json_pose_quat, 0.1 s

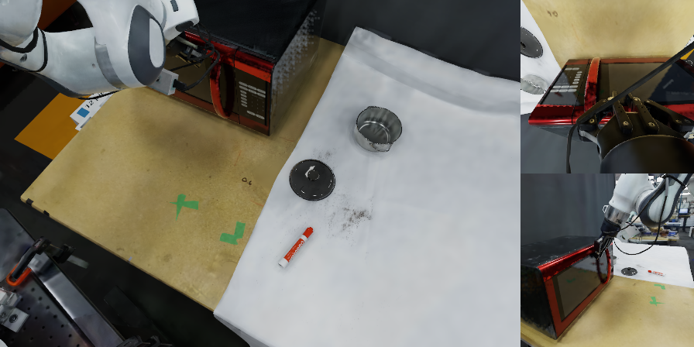R 694 185 238, 46 13 -88, -22 97 2, 26. Camera 347 -321 830, 34 29 -89, 65 -76 0
{"arm": {"position": [0.694, 0.185, 0.238], "rotation": [0.243, -0.106, 0.964, 0.038], "gripper": 0.026}}

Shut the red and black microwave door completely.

{"arm": {"position": [0.690, 0.184, 0.236], "rotation": [0.244, -0.105, 0.963, 0.038]}}
